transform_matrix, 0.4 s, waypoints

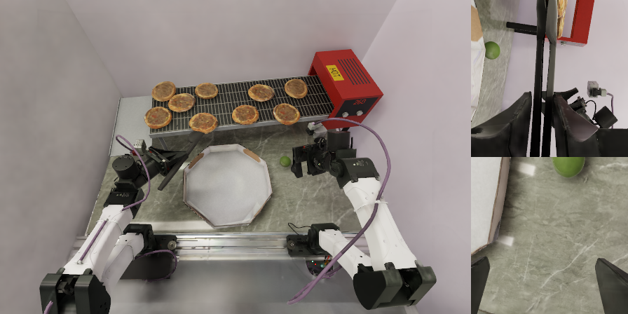R 240 -256 198, 61 25 -75, 30 -95 -7, 85. L 263 170 231, 78 -60 -16, 16 -6 99, 19. Camera -121 -3 856, 51 -1 -86, -1 -100 1
right matrix: 0.728 0.304 0.615 0.240 0.183 -0.950 0.253 -0.256 0.661 -0.072 -0.747 0.198; gripper: 0.085
left matrix: 0.601 0.160 0.783 0.263 0.798 -0.057 -0.600 0.170 -0.052 0.985 -0.162 0.231; gripper: 0.019

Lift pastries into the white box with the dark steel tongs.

right matrix: 0.727 0.304 0.615 0.240 0.183 -0.950 0.253 -0.256 0.661 -0.072 -0.747 0.198
left matrix: 0.587 0.170 0.792 0.267 0.808 -0.053 -0.587 0.171 -0.057 0.984 -0.168 0.245; gripper: 0.014
